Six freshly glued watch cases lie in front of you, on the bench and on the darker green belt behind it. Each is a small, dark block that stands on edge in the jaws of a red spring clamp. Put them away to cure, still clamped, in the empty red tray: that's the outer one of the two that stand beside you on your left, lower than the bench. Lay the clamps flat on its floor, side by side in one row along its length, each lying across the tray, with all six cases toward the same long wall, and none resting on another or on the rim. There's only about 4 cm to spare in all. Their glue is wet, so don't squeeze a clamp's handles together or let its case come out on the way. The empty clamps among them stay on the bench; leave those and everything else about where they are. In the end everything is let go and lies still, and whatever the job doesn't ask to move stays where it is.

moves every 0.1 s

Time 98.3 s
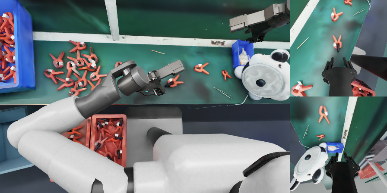C581 R622634330519597517484486598026e653547258 L538665282550585514542490410040e434613235

L506500500501500502500e503495512
L506500500e501492513
L501499502
L500499501
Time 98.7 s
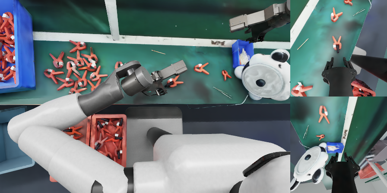C581 R622634330519597517484486598026e653547258 L539665282549586514542491410040e435612238

hold
hold
L505509501
L508517502500501501500
L508517501
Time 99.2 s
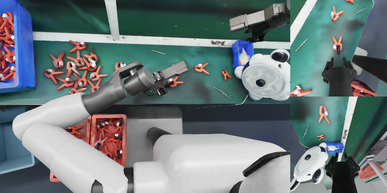C581 R622634330519597517484486598026e653547258 L541669283548586514541492409040e437613240

L508513501e503496510
L506511501e501492510
L503510502
L503508501
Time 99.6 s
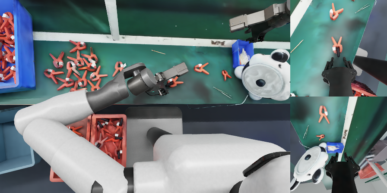C581 R622634330519597517484486598026e653547258 L543674283548586513541491409040e438612243

L503506501
L503505501e500494506
L503505500e500492507
L501503501
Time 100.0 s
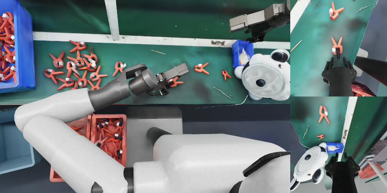C581 R622634330519597517484486598026e653547258 L544676283548586514541491409040e439611245

L501503501
L502504501
L502503501500500500460
L501501500500500500460e499495503
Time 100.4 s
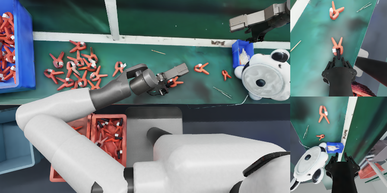C581 R622634330519597517484486598026e653547258 L545677284548586514541491409027e439611245

L500500499500500499474e498494503
L499500500500500500490
L500500500500500500491
L501499500500500500491
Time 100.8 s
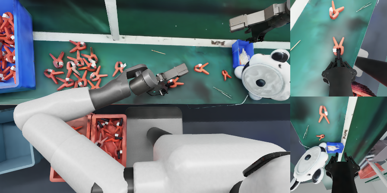C581 R622634330519597517484486598026e653547258 L545677284548586514541491409011e439610246

hold
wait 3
L500493500
L500485500
L488483498500504498491
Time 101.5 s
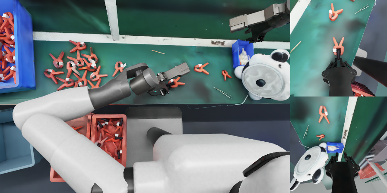C581 R622634330519597517484486598026e653547258 L545674283549586513541490409011e439609246

L476485495499508496491
L467492493499507497491
L466495492499505498491
L465497490498505499491
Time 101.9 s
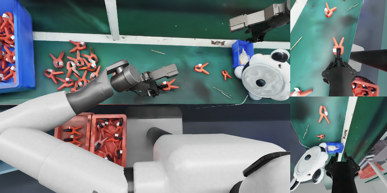C581 R622634330519597517484486598026e653547258 L533669279555583504529486405010e429598236

L466497491499505498491
L466497491499504498491
L465499489499503499491
L465499490500503499491
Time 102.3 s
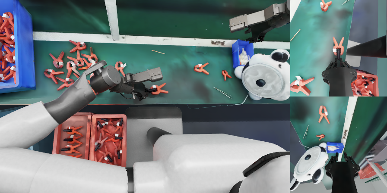C581 R622634330519597517484486598026e653547258 L521668275558582500522484404010e424590226

L465499489499504499491
L465500490499503499491
L466500490500502499491
L466501488500503499491
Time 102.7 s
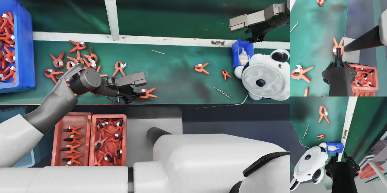C581 R622634330519597517484486598026e653547258 L508667270560580496516483403010e422583214

L465502487500503499491
L465502488500502500491
L466502487500502500491
L466503487500502500491
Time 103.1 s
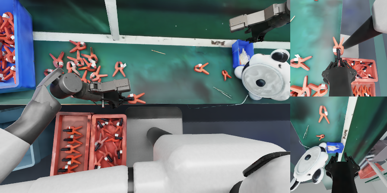C581 R622634330519597517484486598026e653547258 L494667264561579493510484402010e422577205

L465504487500502500491
L466504486
L466504486500501501491e503483490
L466504486500502501491e503483493
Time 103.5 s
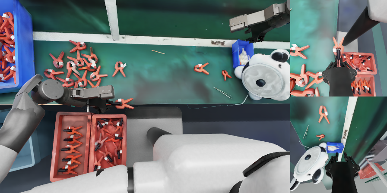C581 R622634330519597517484486598026e653547258 L481668259562578492506485401010e423572199

L465505485500502501491
L465506486501501502491
L466507485501501502491
L467508485501501502491
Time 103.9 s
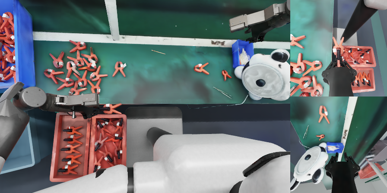C581 R622634330519597517484486598026e653547258 L467670253560580493504488401010e425568196

L466509485
L467510486501500502491
L467511486502501503491e502490502
L468512486502500503491e501491504
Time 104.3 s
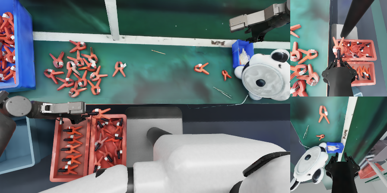C581 R622634330519597517484486598026e653547258 L456673249559581494502491400010e425565195

L467514485501500504491
L468516487501500504491
L469517488502500503491
L471519489502500503491
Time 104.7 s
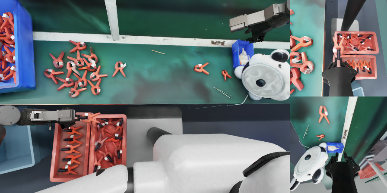C581 R622634330519597517484486598026e653547258 L442680244554584497502495400010e425565197

L471521490502500503491
L473522492502500503491
L473524491
L474525493501500502491
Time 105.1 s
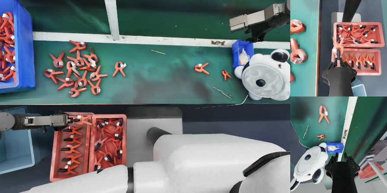C581 R622634330519597517484486598026e653547258 L432689242552586500502499400010e423570201

L474526494501501503491
L476526495
L477526496500501501491
L485516496
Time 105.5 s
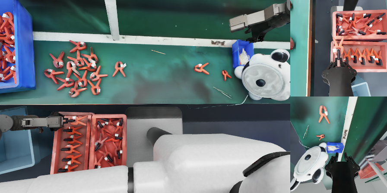C581 R622634330519597517484486598026e653547258 L423699241550587501501501400010e422578207

L487515496
L486517498500501501491
L486518498
L491510497
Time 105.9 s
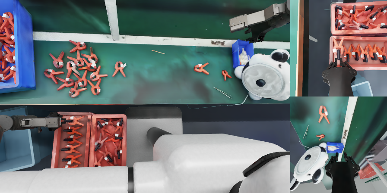C581 R622634330519597517484486598026e653547258 L419704241550587501499501400010e422584211

L494509498500501500491
L494510499
L494510498
L494508497499501500491
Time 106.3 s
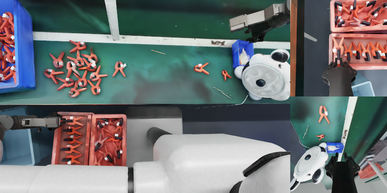C581 R622634330519597517484486598026e653547258 L416708241550587500498501400010e422588214

L495506498
L496506498
L496505498
L497505499
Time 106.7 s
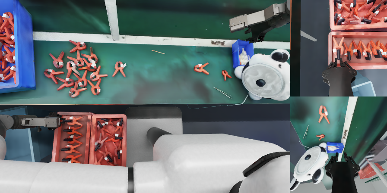C581 R622634330519597517484486598026e653547258 L415710241550587500498501400010e423591216

L496505499499501500491
L497503498
L498502498
L499500498
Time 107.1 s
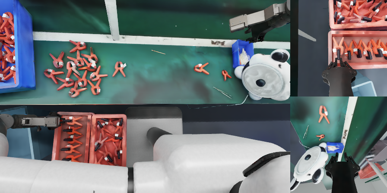C581 R622634330519597517484486598026e653547258 L414712241550586499497500400010e423593217

hold
hold
L499500498
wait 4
L500507499
L500512499500499500491
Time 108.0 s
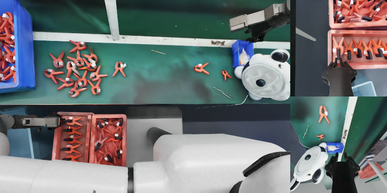C581 R622634330519597517484486598026e653547258 L414713240550587499497500400011e424594217

L502513498
L501510499
L501508500
L500506501
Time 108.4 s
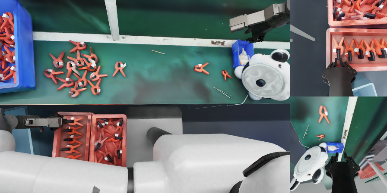C581 R622634330519597517484486598026e653547258 L414717240550587499498500400011e425598219

L500506501
L500506500
L501505500
L501504501
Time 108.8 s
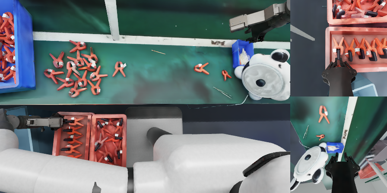C581 R622634330519597517484486598026e653547258 L414719240550587499498500400011e425600220

L501503501
L501502501
hold
L501500501501500500517
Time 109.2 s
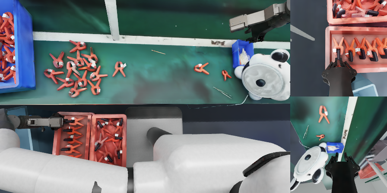C581 R622634330519597517484486598026e653547258 L414720240550587499498500400012e426601220

L501500501500500500517
L500500500500499500513
L500500502
hold
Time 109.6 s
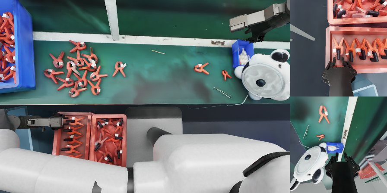C581 R622634330519597517484486598026e653547258 L415720240550587499498500400026e425600220

hold
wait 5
L500488500
L500475500
L498465501500501500500
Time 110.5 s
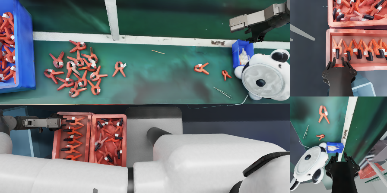C581 R622634330519597517484486598026e653547258 L414713239550587499498499400026e424594217

L498461500500503499500
L494458506500501500500
L491457512500499501500
L491477514
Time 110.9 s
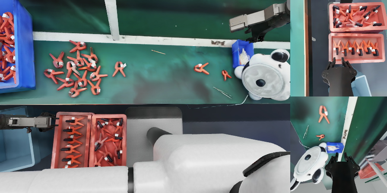C581 R622634330519597517484486598026e653547258 L411698240549587497497498400026e422584211

L492497512
L495505507501500499500
L495504505
L495504502
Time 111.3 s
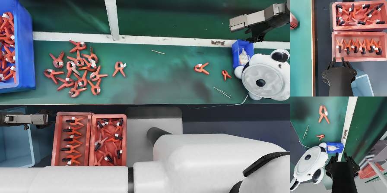C581 R622634330519597517484486598026e653547258 L409698244550587498497500400026e422586213

L496503502
L497503502501499500500
L497504502
L497504501
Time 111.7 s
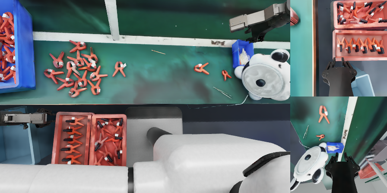C581 R622634330519597517484486598026e653547258 L407699245549587500498501400026e422588215

L499502501
hold
hold
hold
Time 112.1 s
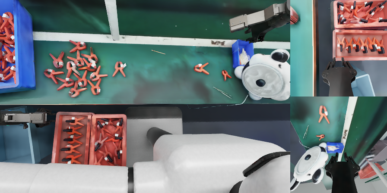C581 R622634330519597517484486598026e653547258 L407700245549587500498501400026e423589215

hold
hold
hold
hold
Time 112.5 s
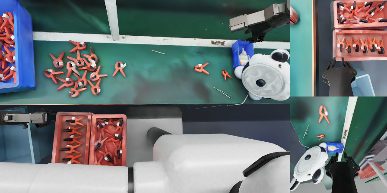C581 R622634330519597517484486598026e653547258 L407700245549587500498500400026e423589215

hold
hold
hold
hold
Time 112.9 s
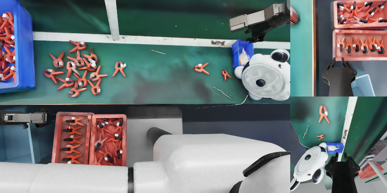C581 R622634330519597517484486598026e653547258 L407700245550587500498500400026e423589215

hold
hold
